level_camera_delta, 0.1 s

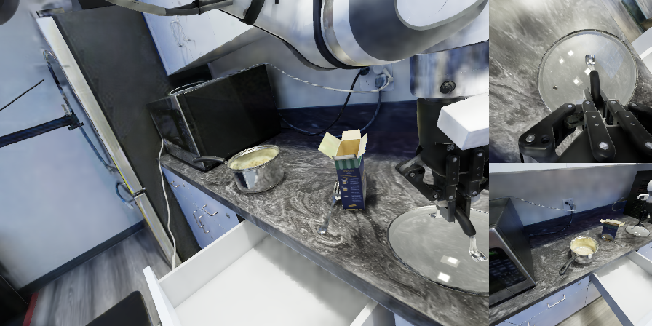R 221 259 275, 0 100 0, -99 0 11, 14. Camera 356, -11 36 93, 95 30 0

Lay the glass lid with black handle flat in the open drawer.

R491489499499500500487
